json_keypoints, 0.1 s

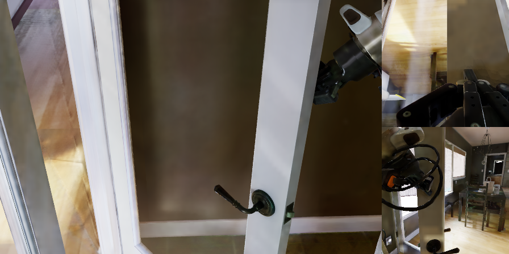R 212 -312 451, 67 11 -73, -18 98 -1, 0. Camera 212 524 976, 21 -78 -59, -97 -26 0
{"arm": {"points": [131.2, -325.4, 539.5, 213.4, -321.4, 451.5, 209.8, -301.8, 451.4]}}

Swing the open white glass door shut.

{"arm": {"points": [179.8, -252.2, 538.4, 263.8, -247.5, 452.3, 260.3, -227.8, 452.3]}}
